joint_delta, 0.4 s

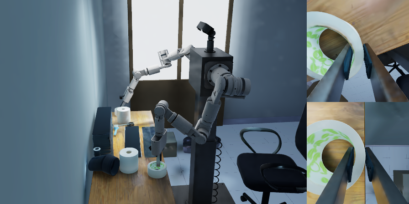R joints -46 32 35 -69 67 49 7, 552 -595 35, 47 0 -88, 0 -100 0, 17. L joints -97 -110 117 -111 18 125 5, 340 288 37, 1 0 -100, -42 -91 0, 17. Camera 523 1713 928, -10 -93 -34, -99 11 0

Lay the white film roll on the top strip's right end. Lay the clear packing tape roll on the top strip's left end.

R510489500482501517509483 L489496503485503528502483
